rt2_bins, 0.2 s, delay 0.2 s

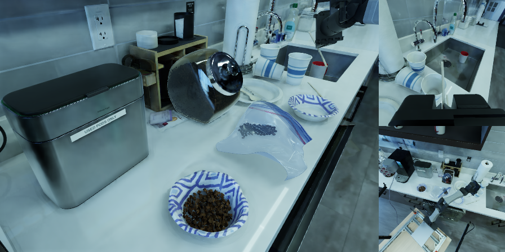R 561 -234 178, 74 -54 -40, -54 -83 13, 3. Camera 13 565 395, 74 -39 -54, -46 -89 0

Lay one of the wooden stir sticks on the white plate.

0 136 141 127 128 129 133 255
